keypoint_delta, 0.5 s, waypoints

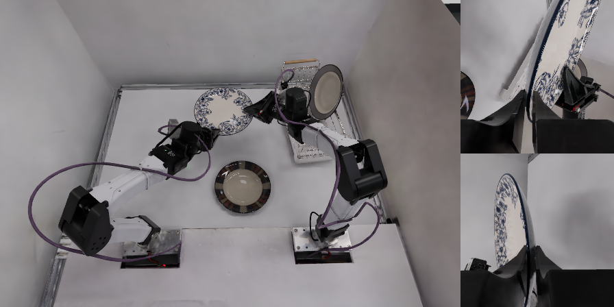R 72 739 598, -70 30 64, 43 90 5, 8. L -50 739 497, 27 51 82, 17 -86 48, 9. Camera 976, 0 87 48, 100 0 0

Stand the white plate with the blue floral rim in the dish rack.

R502499499503506501496491500 L496497489506476513496524486
